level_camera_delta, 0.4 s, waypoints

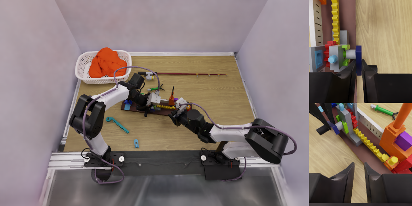R 96 851 412, -64 32 70, 74 0 68, 18. L -25 864 443, 68 73 -9, -14 0 -99, 10. Camera 938, 0 87 49, 100 -1 0

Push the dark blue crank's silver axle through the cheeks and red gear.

R500492504500501499501 L500500500500500500515
